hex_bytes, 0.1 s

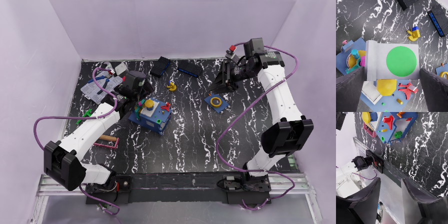R 175 673 494, -73 66 21, 68 73 9, 31. L -129 731 529, -5 57 82, 84 -42 35, 78. Camera 962, -1 87 50, 100 1 0

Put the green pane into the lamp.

80B7D983B82A7CB836A3A7E68647C87AD7E6809943
